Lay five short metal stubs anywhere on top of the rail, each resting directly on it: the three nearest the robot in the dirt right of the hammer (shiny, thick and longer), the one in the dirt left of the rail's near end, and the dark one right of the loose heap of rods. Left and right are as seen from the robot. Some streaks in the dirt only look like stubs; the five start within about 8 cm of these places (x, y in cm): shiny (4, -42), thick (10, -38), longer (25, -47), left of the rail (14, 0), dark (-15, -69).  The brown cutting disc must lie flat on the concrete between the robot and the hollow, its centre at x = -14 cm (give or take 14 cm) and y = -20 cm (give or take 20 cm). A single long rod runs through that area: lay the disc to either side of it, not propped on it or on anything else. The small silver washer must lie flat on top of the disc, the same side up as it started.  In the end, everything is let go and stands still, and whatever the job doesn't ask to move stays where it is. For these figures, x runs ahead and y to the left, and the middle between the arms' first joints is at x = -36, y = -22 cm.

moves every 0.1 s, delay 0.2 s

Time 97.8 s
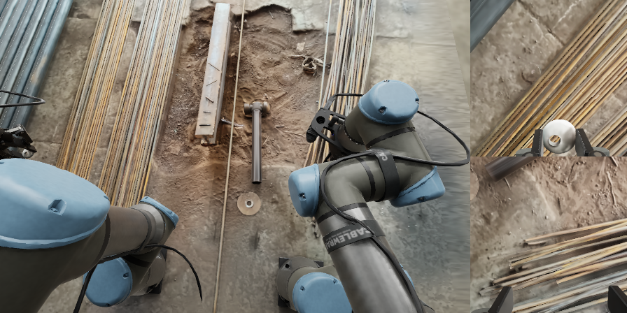C573 R560671296500600500551500586087 L344674302500600500578500563033

L558515539500509500490
L570518541500511500490
L581520540500512500490
L591522537500513500490
L601523531500514500490
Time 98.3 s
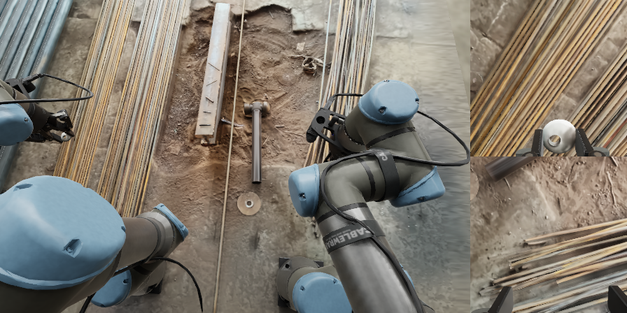C573 R560671296500600500551500586087 L368680318500600500586500552033

L609524523500515500490
L615524512500516499490
L618524500500516499490
L618525488500516500490
L617525476500516500490
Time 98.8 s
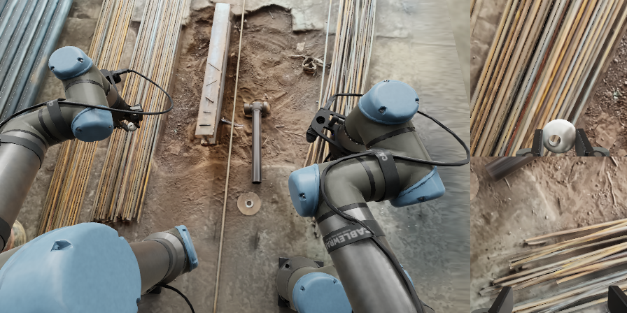C573 R560671296500600500551500586087 L415690329500600500595500531033

L612524464500516500490
L606523453499516500490
L597522445499516500490
L586521439500515500490
L575519436500514500490
